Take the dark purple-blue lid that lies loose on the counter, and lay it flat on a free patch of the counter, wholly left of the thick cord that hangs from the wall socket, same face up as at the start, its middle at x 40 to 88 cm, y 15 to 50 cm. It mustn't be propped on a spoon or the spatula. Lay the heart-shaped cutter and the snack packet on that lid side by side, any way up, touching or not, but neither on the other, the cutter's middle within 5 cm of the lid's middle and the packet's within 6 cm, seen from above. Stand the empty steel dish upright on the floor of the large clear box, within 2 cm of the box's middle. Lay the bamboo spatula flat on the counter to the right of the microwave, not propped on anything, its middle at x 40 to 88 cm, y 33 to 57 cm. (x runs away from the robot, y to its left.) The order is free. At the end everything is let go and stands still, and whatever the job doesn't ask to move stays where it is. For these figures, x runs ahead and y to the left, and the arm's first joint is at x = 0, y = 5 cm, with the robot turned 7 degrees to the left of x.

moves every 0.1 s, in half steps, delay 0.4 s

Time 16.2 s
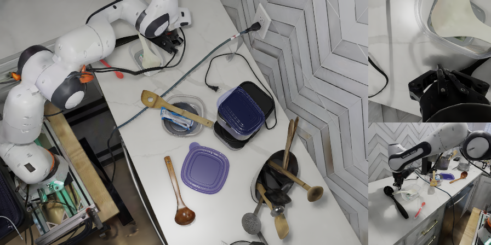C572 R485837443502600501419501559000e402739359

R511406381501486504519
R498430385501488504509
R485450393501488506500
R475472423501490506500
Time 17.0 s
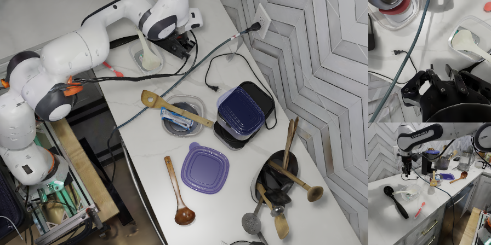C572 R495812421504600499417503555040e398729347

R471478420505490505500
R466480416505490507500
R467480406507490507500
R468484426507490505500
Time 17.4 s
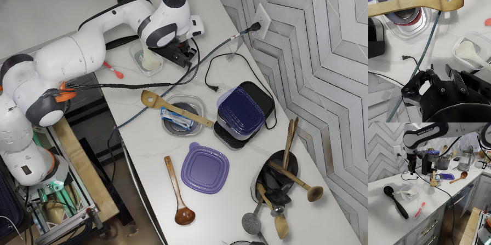C572 R496809410503600498415504553040e395726343

R467486422507490505500
R467488420507490505500
R467490410507490505500
R470494428507492505500
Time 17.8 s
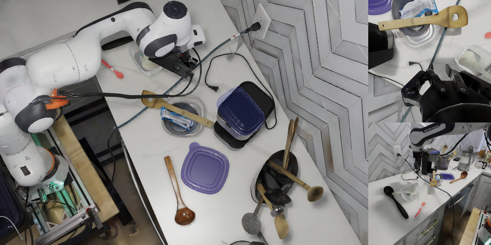C572 R496806398503600497414504550040e392722338

R470496426509490503500
R469498424509490503500
R470500414509488503500
R473498431508490501500
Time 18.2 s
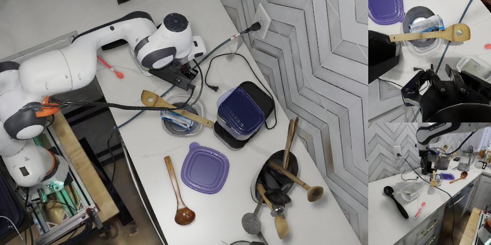C572 R496804386502600497412503548040e388720333

R475502431508490501500
R476506429510490500500
R479510418510490500500
R482508436510492498500
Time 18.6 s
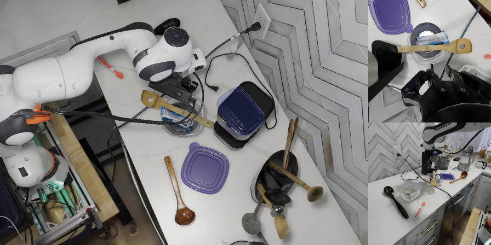C572 R495803374500600496411502545040e385718329

R483512434510492498500
R483514434510490498500
R484520424510488498500
R484516440510490496500
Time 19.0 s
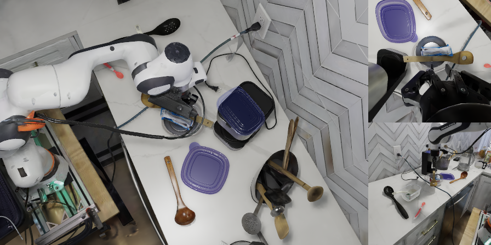C572 R494804362499600496410501543040e382716326

R486520439510490496500
R486522437510490496500
R488528427510490496500
R489522443510492496500
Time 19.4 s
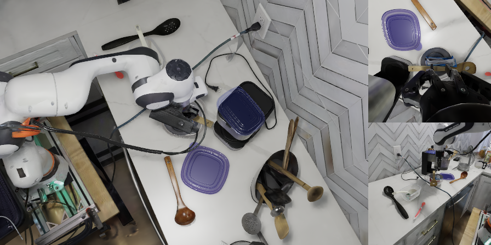C572 R495806350498600496409500541040e380716323

R491528443510492496500
R493532442508490497500
R496538436508490497500
R496532450508490497500
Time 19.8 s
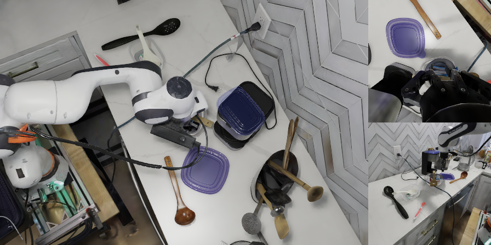C572 R495810339498600497408500538040e380715321

R502540449508490497500
R508548448508490497500
R513554445510490496500
R511546458510492496500
